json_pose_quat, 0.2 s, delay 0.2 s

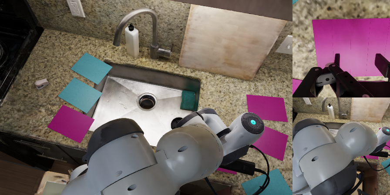R 278 -443 45, -1 -2 -100, 12 99 -2, 60. Camera -3 -165 1023, 46 5 -89, 12 -99 0
{"arm": {"position": [0.278, -0.443, 0.045], "rotation": [0.003, -0.058, -0.998, 0.010], "gripper": 0.060}}

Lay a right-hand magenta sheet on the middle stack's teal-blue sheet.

{"arm": {"position": [0.275, -0.451, 0.035], "rotation": [0.002, -0.043, -0.999, 0.001]}}
